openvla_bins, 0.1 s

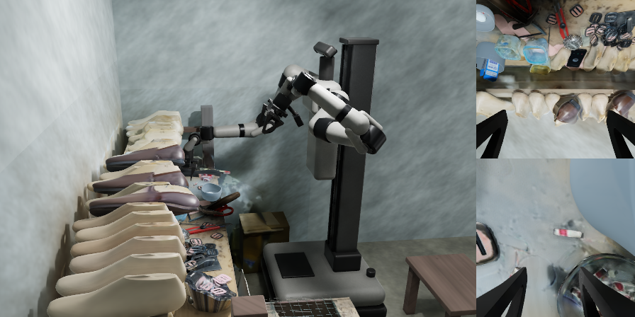R -244 89 2127, -10 98 19, -99 -9 -4, 46. L 91 -114 1634, -57 78 26, 7 36 -93, 89. Camera 859, 0 -94 -34

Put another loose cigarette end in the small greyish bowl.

130 128 129 131 116 125 136 128 128 128 128 128 128 253
